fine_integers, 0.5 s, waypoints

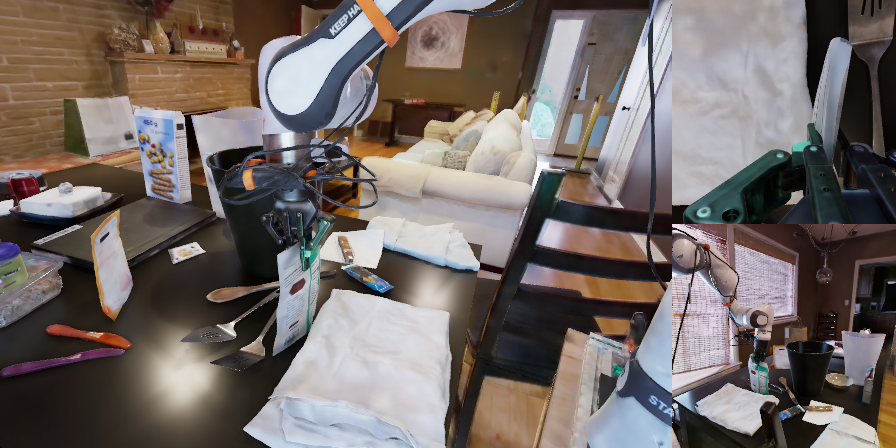R 517 97 164, -17 7 -98, 96 24 -15, 13. Camera 157 500 479, 53 -74 -41, -80 -60 4
51695,9673,16359,-18352,-23231,779,1278

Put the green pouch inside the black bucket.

51565,9435,16719,-18422,-23245,772,0
